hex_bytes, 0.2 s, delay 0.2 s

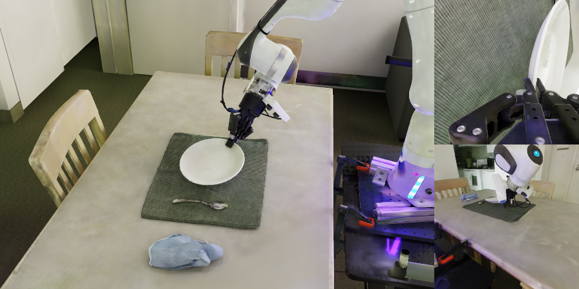R 48 820 1173, -48 66 -57, -46 -75 -48, 7. Camera 892, 0 57 82, 100 -1 0

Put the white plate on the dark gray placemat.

7FD7BD83A80C80180DFFF
